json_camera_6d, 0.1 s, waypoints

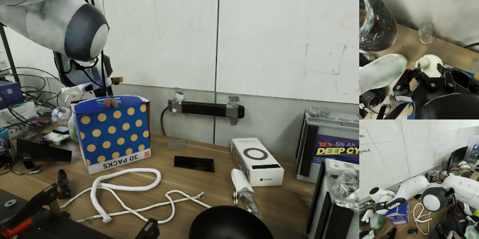R -313 0 994, 10 84 53, 99 -3 -15, 56. Camera 448, -3 -93 -36
{"arm": {"position": [-0.313, 0.000, 0.994], "rotation": [0.110, -0.537, 0.837, 0.989, -0.025, -0.146], "gripper": 0.056}}

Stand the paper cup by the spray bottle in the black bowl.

{"arm": {"position": [-0.318, -0.006, 0.985], "rotation": [0.117, -0.523, 0.844, 0.989, -0.017, -0.147], "gripper": 0.055}}
